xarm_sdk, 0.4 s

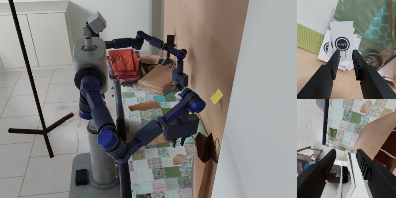R 394 -600 391, -5 6 -100, 97 23 -4, 34. L 638 338 78, 6 3 -100, -45 89 0, 20. Camera 125 -1551 1311, 11 82 -56, 99 -14 0
right.set_servo_cartesian([393.5, -600.0, 391.3, -178.0, -4.3, 103.3])
right.set_gripper_position(350)
left.set_servo_cartesian([637.8, 337.8, 78.0, 180.0, 3.8, -153.3])
left.set_gripper_position(206)

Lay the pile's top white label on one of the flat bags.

right.set_gripper_position(358)
left.set_servo_cartesian([639.3, 327.7, 61.8, 174.7, 4.0, -153.5])
left.set_gripper_position(597)
